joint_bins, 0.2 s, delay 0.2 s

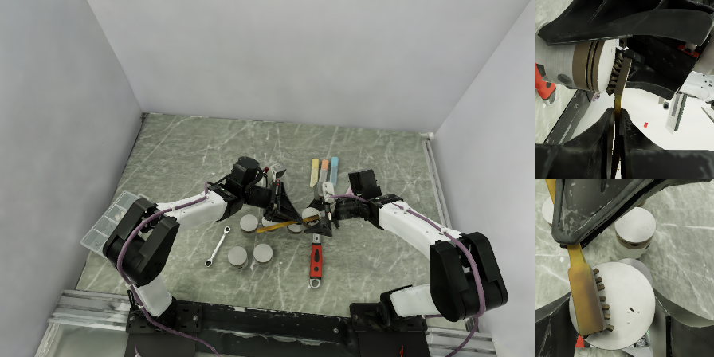R joints 16 83 42 -16 -64 -54, 245 -91 108, 0 93 -36, 100 1 1, 55. L joints -36 102 58 10 57 -65, 229 -58 160, -13 -95 -29, 2 -30 95, 6. Camera -109 26 901, 53 0 -85, -1 -100 0

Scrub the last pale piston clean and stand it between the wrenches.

128 128 128 128 128 128 41 122 135 142 123 125 129 0
